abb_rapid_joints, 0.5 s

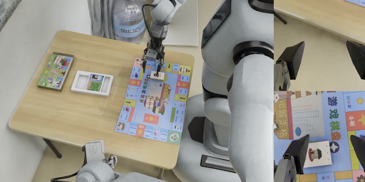R joints -17 28 -51 119 26 -40 -32, 296 -87 60, 5 45 -89, 99 -11 0, 59. L joints -32 -3 86 -98 -37 10 54, 391 370 143, 17 -47 -87, -94 -34 0, 62. Camera 198 638 1101, 11 -50 -86, -98 -21 -1
T_ROB_R: MoveAbsJ [-16.5,28.1,-51.1,119.0,26.1,-40.4,-31.7], vmax, fine, tool0;
T_ROB_R: g_MoveTo 58.8;
T_ROB_L: MoveAbsJ [-32.3,-2.8,85.7,-97.9,-37.1,10.2,53.8], vmax, fine, tool0;
T_ROB_L: g_MoveTo 61.7;

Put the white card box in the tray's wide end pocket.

T_ROB_R: MoveAbsJ [-16.2,24.4,-55.5,117.7,22.6,-29.8,-33.9], vmax, fine, tool0;
T_ROB_R: g_MoveTo 81.3;
T_ROB_L: g_MoveTo 61.2;
